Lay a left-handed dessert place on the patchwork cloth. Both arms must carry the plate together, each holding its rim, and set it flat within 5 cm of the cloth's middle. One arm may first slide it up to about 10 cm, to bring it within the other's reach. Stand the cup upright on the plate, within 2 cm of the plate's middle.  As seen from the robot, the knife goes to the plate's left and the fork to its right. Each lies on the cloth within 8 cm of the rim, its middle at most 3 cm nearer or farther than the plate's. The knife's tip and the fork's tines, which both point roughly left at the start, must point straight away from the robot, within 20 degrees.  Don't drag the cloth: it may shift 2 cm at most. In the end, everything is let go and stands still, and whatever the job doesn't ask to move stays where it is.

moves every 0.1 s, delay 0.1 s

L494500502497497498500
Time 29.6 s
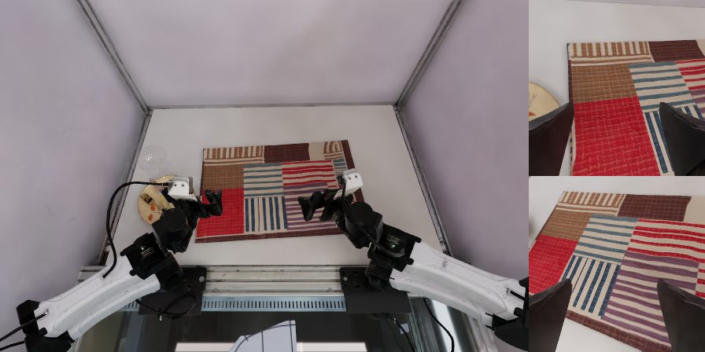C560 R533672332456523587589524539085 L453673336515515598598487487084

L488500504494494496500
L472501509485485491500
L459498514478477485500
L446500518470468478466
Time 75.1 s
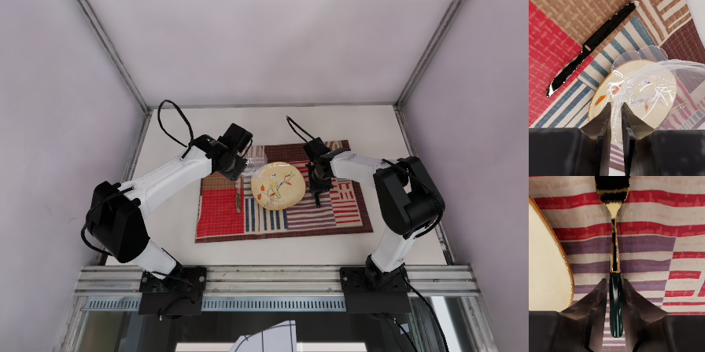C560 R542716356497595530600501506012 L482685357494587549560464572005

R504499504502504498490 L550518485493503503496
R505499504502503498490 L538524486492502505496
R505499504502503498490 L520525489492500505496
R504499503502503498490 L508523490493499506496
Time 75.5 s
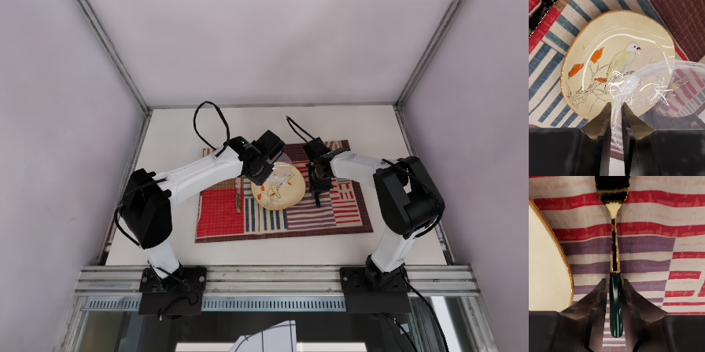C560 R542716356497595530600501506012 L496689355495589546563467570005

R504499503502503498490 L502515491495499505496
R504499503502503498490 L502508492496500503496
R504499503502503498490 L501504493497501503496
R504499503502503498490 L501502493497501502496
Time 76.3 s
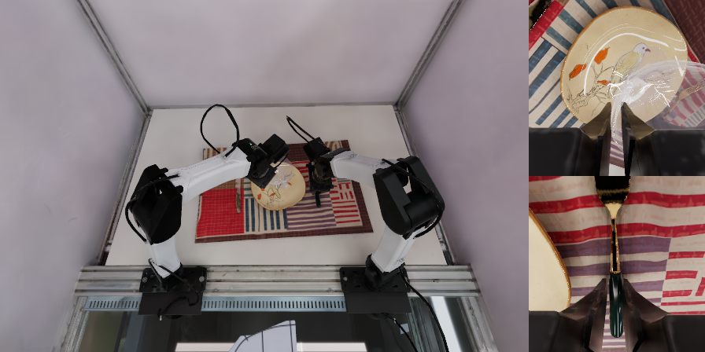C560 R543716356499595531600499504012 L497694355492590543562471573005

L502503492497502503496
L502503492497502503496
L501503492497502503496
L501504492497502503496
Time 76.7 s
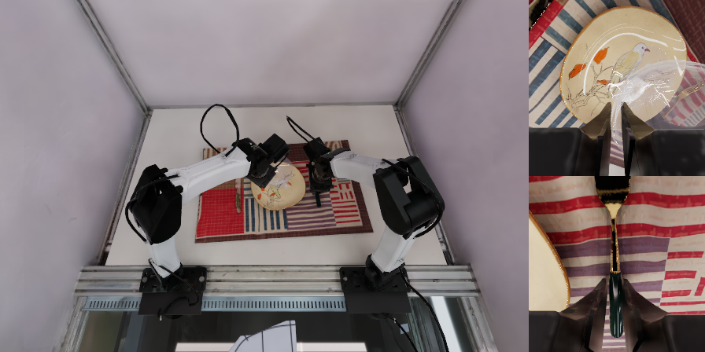C560 R543716357500595532600499504012 L497693355492590543562470573005

L501503492497502503496
L501503492497502503496
L501503492497502503496
L501504492497502503496
L501503492497502503496
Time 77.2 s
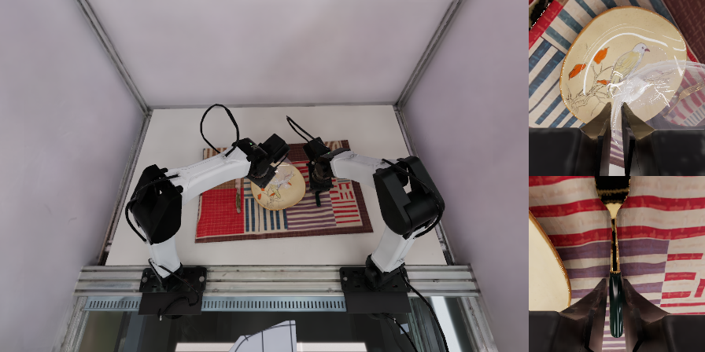C560 R543716357500595532600499504012 L497693355492590543562471573005

L500503494497501502496
L501503494498501502496
L501503494498501502496
L501503494498501502496
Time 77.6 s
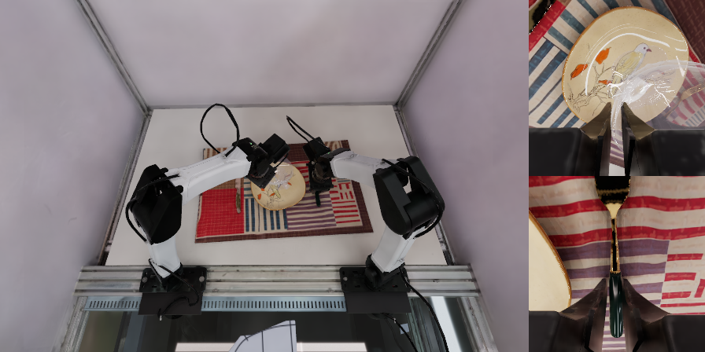C560 R543716357500595532600499504012 L497694354492590542562471573005

L501503494498501502496
L501503494498501502496
L501503494498501502496
L501503495
L501502497
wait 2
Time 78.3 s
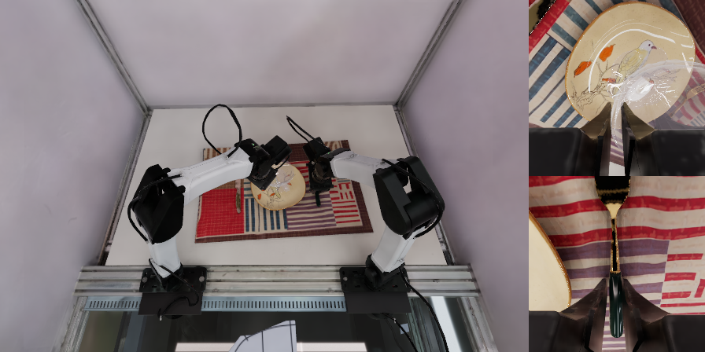C560 R543716357500595532600499504012 L497694353491591541563474573005

hold
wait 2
R500499500500500500520 L501502500
R500499500500500500520 L502505499499500501496
R500492500502500501519 L503512497498500502496
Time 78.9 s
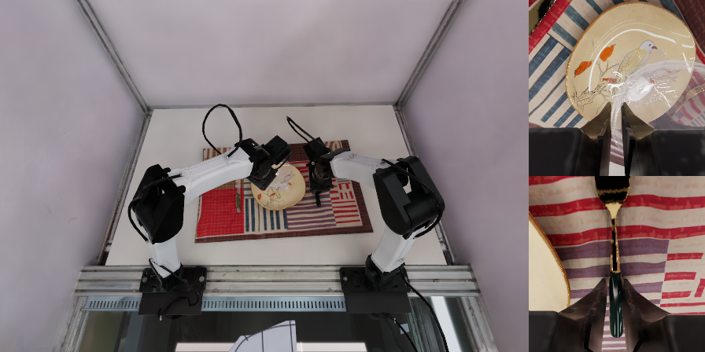C560 R543716357500595532600499504021 L497694353490591541563474573005

R500485500504500502500 L505518496497499502496
R505467497508499504500 L503519496497499503496
R509452494511498505500 L502518497497498502496
R517445489510498504500 L501513499
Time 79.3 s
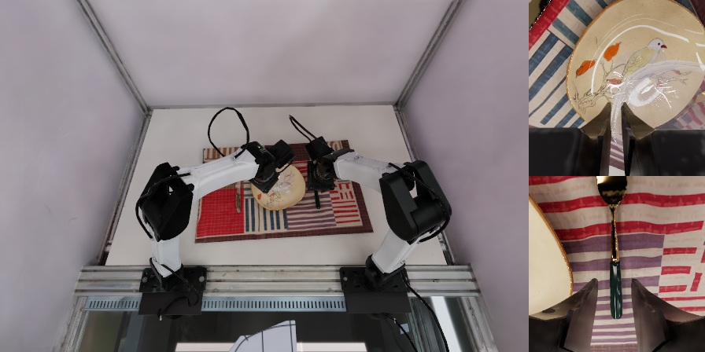C560 R544711357498593537600501503032 L498699352488592538563478574005

R522446485507497503500 L500508500
R523462481502497500500 L501504500
R523476477497496498500 L501503500
R514490480494495498500 L501503500
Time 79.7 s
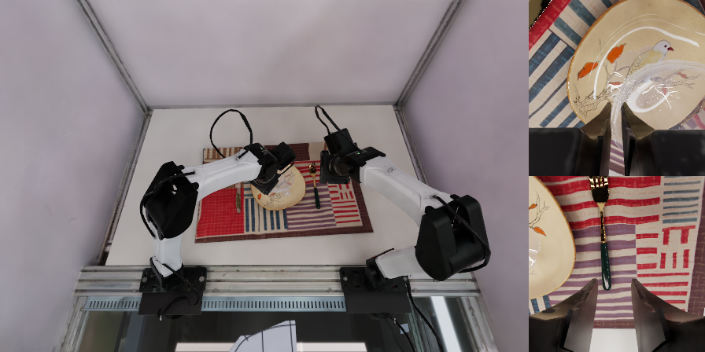C560 R551692355494586550600506502032 L498701352486592537563479575005

R508498484493495498500 L501503500
R502501489494495499500 L501503500
R498501493496495500500 L500503500
R497500497498496501500 L500503500
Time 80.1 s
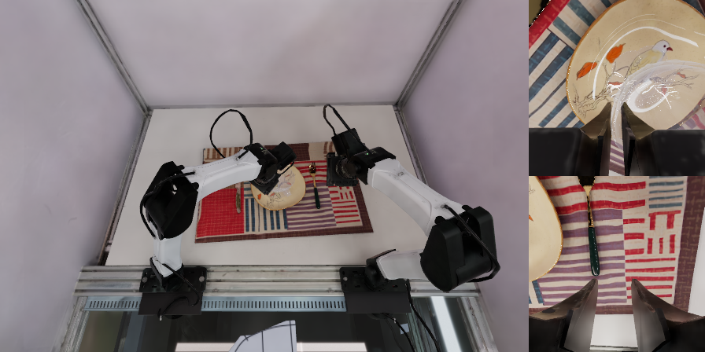C560 R554691351495589546600504503032 L499701352487592537562479575005

R497499498498496501500 L499503499
R497499499499497501500 L498503498
R496499499499497501500 L498504498
R496499499499497501500 L498504498
R496499499499497501500 L498504498
R496499499499497501500 L498504498
R496499499499497501500 L498504498
R496499499499497501500 L498504497
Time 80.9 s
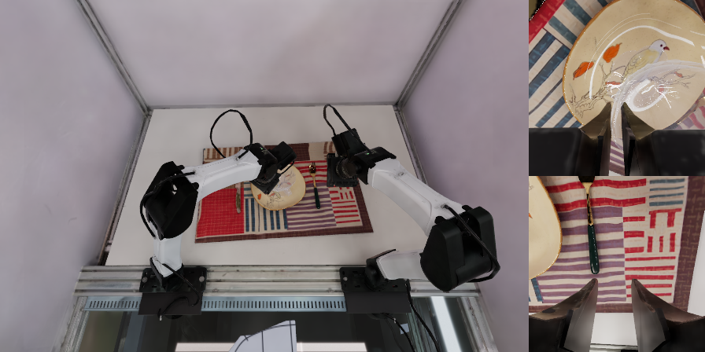C560 R554691351495589546600504503032 L499701352487592538562478575005

R497499499 L497504497
R498499500 L497504497
R498498501 L497504497
R499498501 L497504497
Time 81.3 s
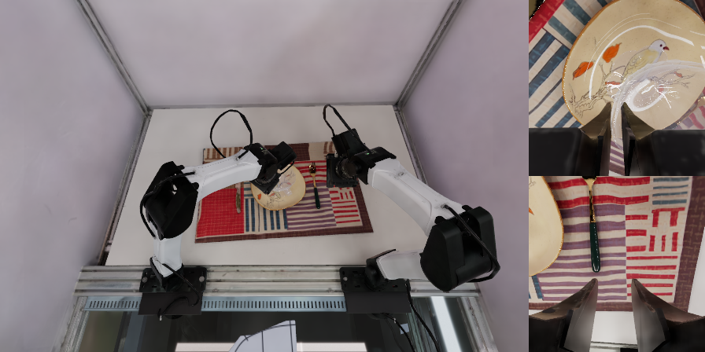C560 R553691350493589545600505505032 L499701352487592538562478575005

R499498501 L497504497
R499498501 L498503498
R499498501 L499501499
R499498501
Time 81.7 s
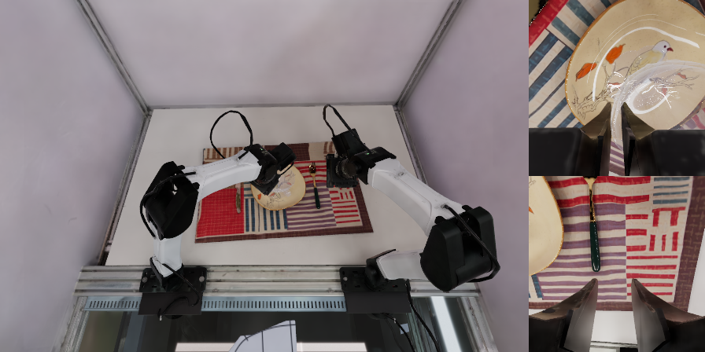C560 R553691350493589545600505505032 L499702352487592537562479575005

R499498502
R499498502
R499498502
R499498502
R499498502
R499498502
R499498502 L500500499499500501528
R499499502 L500500499499500501528
L500500499499500501524
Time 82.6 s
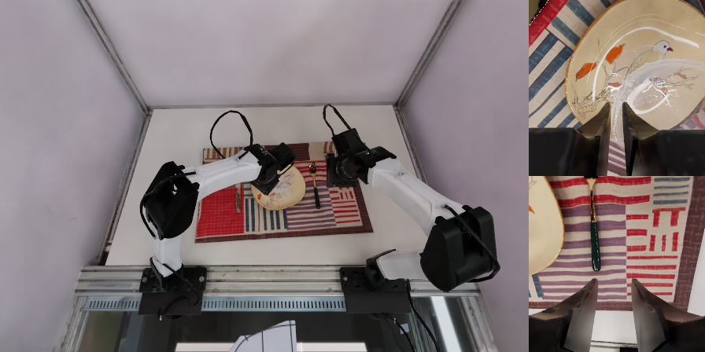C560 R553691351493589545600505505032 L499702352487592537562479575030

hold
hold
hold
L501498500
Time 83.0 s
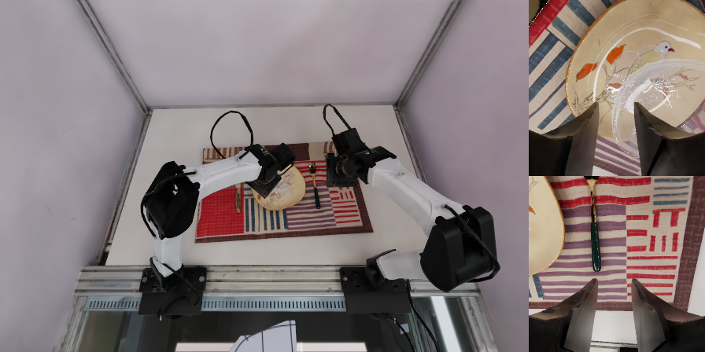C560 R553691351493589545600505505032 L499703352486592537562479575032

L501495500
L500494500501500499500
L498483498503502497500
L497471496505503495500
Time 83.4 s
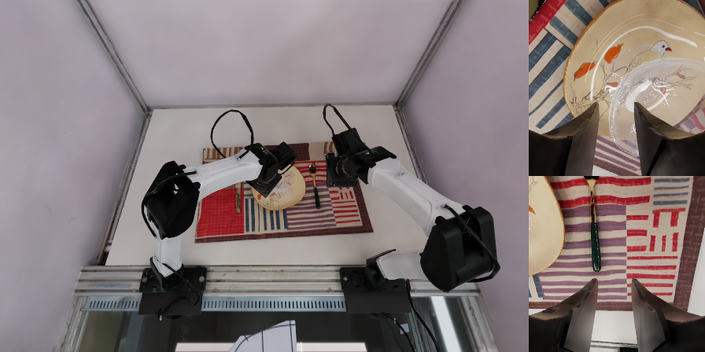C560 R553691351493589545600505505032 L499702352486592537562479575032

L490455490508505492500
L482442485510506490500
L465446473509506492500
L453455466507506494500
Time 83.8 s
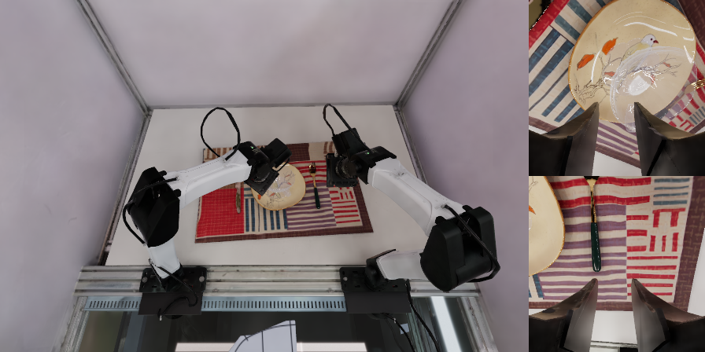C560 R553691351493589545600505505032 L497690350494590543561469573032

L437472456503505498500
L428482450501504501500
L426487452499503502500
L429490454498503503500
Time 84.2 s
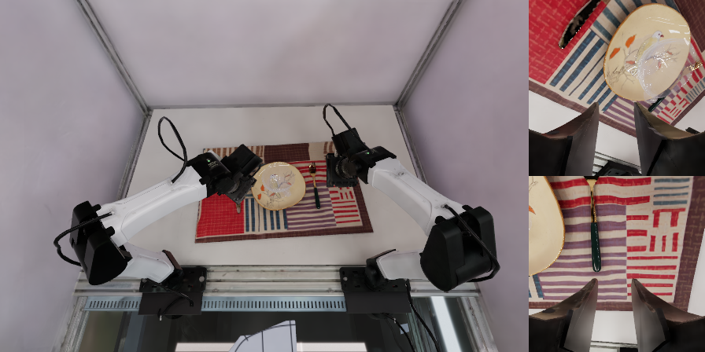C560 R553691351493589545600505505032 L480678337500587549561461569032

L442495462498503503500
L453501467497504504500
L470507477496504505500
L481510485496504505500
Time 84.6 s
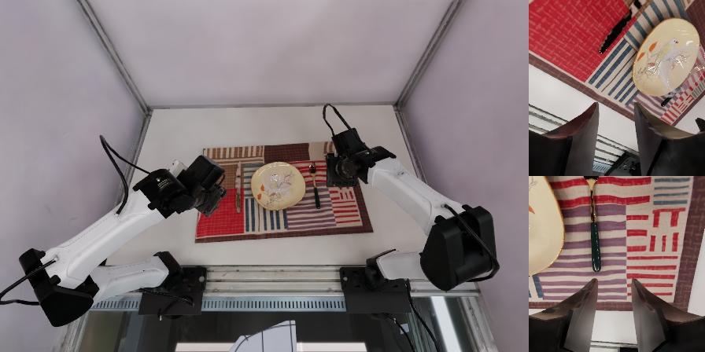C560 R553691351493589545600505505032 L462672326501586551560459568032

L490511491496503504500
L493511494497503503500
L494509496497502502500
L495509496498502502500
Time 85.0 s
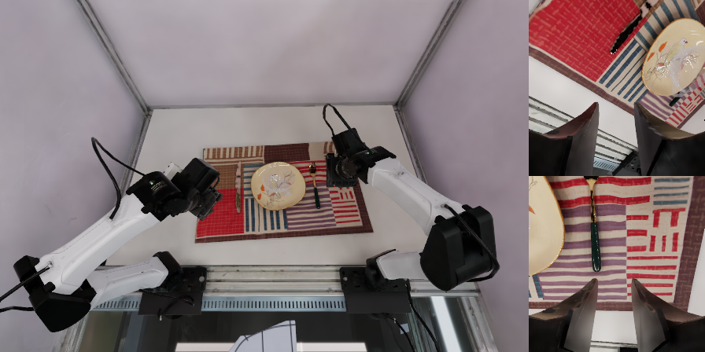C560 R553691351493589545600505505032 L461673325500587549562462568032

L495508496498502502500
L496508497498502502500
L496508497498502502500
L496508497499502501500
L497508497499502501500
L497508497499502501500
L497507497499502501500
L497507497499502501500
L497507497
L497507498
L497507497
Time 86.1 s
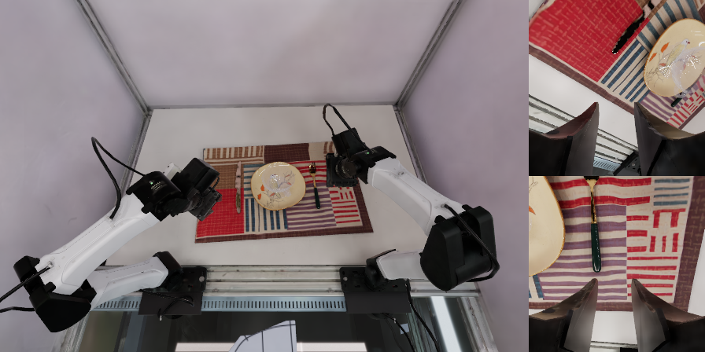C560 R553691351493589545600505505032 L460673324499588548562463569032

L497506498
L498504499
L498504499
L498504499
L498504499
L498504499
L498504499
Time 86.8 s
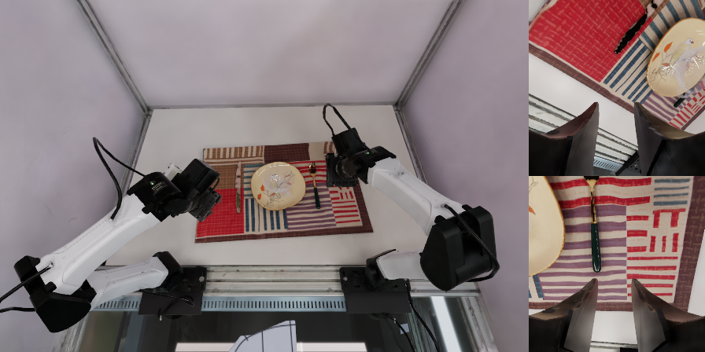C560 R553691351493589545600505505032 L460675324499588547563464569032

L499502500
hold
L502499502
L502499502
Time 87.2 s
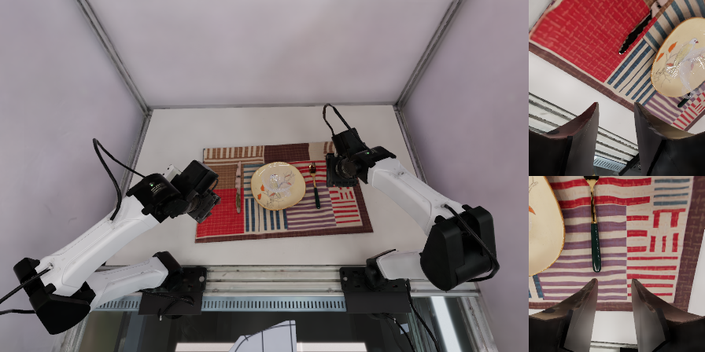C560 R553691351493589545600505505032 L459675323499588547564465568032

L502499502
L502499502
L502499502
L502499502
L501499502
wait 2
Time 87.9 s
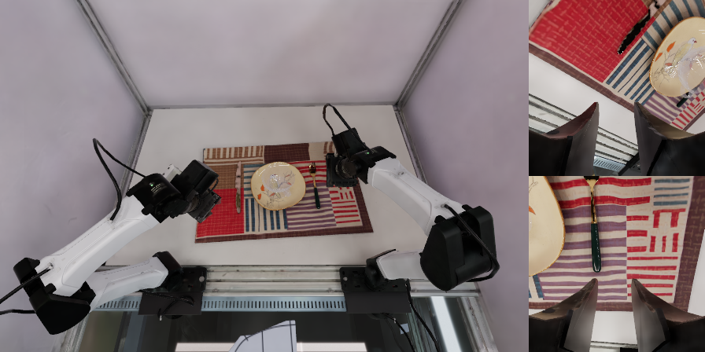C560 R553691351493589545600505505032 L460675324499588547564464568032

hold
hold
hold
hold
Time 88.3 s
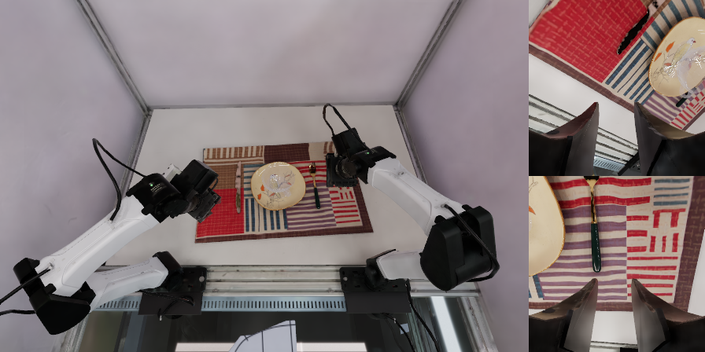C560 R553691351493589545600505505032 L460675324499588548564464568032

done
